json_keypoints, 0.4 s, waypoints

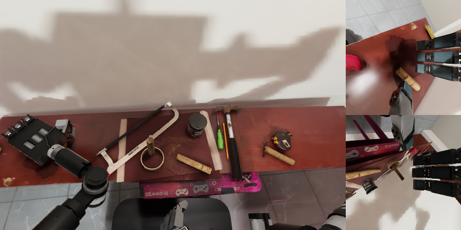R 223 21 103, 85 29 -45, -30 -44 -85, 28, tips -111 -68 128, -100 -101 128, -76 -118 128, -53 -137 120. L 484 454 48, -1 0 -100, -15 99 0, 44, tips -113 64 132, -109 114 136, -85 132 132, -62 152 126. Base. Camera 221 56 734, 49 -5 -87, -1 -100 6
{"right": {"points": [121.7, -13.3, 156.8, 230.6, 31.6, 123.6, 216.4, 10.7, 83.1], "thumb": [-111.1, -68.4, 128.1], "index": [-100.1, -100.7, 128.2], "middle": [-75.6, -118.3, 127.6], "ring": [-52.8, -136.7, 119.8]}, "left": {"points": [484.6, 454.6, 167.8, 478.8, 485.8, 47.8, 488.3, 422.7, 47.9], "thumb": [-112.8, 64.4, 131.5], "index": [-109.2, 114.2, 135.7], "middle": [-84.6, 131.8, 131.6], "ring": [-62.0, 151.7, 125.8]}, "base": [0.0, 0.0, 0.000]}

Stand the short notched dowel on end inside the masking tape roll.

{"right": {"points": [121.8, -13.3, 156.9, 230.5, 31.6, 123.4, 216.5, 11.0, 83.4], "thumb": [-111.6, -68.5, 128.0], "index": [-100.1, -100.7, 128.4], "middle": [-75.6, -118.2, 127.7], "ring": [-52.8, -136.6, 119.7]}, "left": {"points": [485.0, 453.8, 133.5, 479.8, 484.8, 13.4, 488.9, 422.0, 13.5], "thumb": [-113.2, 64.5, 131.4], "index": [-109.7, 114.9, 136.2], "middle": [-84.9, 132.2, 131.7], "ring": [-62.1, 152.0, 125.9]}}
